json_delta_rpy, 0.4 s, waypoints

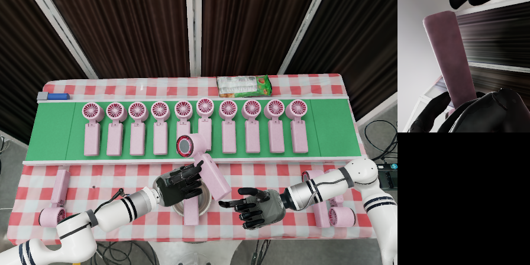R 294 -81 248, 43 79 44, -29 58 -76, 65, tips -33 88 123, -47 140 135, -42 84 79, -49 82 58, -69 84 49. L 367 -10 256, 54 -60 59, 45 -38 -81, 30, tips 15 97 113, 36 122 138, 40 86 94, 46 86 65, 62 90 52. Camera 209 -6 889, 37 1 -93, 3 -100 0

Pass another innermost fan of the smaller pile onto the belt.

{"right": {"position": {"x": 18.0, "y": 29.3, "z": 16.2}, "rotation": {"roll": -0.5, "pitch": -0.6, "yaw": 0.4}, "grip": 0.67, "thumb": {"thumb_x": 0.2, "thumb_y": 0.6, "thumb_z": -0.5}, "index": {"index_x": 0.0, "index_y": -0.8, "index_z": 0.0}, "middle": {"middle_x": 0.0, "middle_y": 0.0, "middle_z": -0.1}}, "left": {"position": {"x": 0.1, "y": 0.1, "z": 0.0}, "grip": 0.07, "thumb": {"thumb_x": 0.0, "thumb_y": 0.0, "thumb_z": 0.1}, "index": {"index_x": 0.0, "index_y": -0.3, "index_z": -0.1}, "little": {"little_x": 0.0, "little_y": 0.0, "little_z": -0.1}}}
